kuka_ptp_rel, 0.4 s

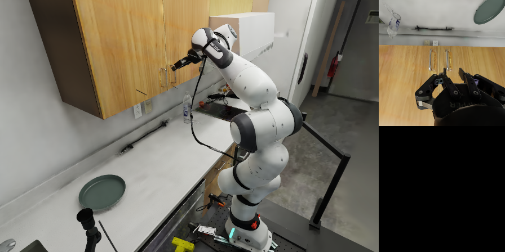R joints -50 -29 13 -110 48 122 -51, 519 -184 843, 83 8 -56, -9 100 1, 43. Camera -177 670 1145, 50 -70 -51, -81 -58 0

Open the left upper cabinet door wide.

PTP_REL {A1 0.09, A2 -0.17, A3 0.02, A4 -0.34, A5 0.18, A6 0.41, A7 0.20}
GRIP(42.2)
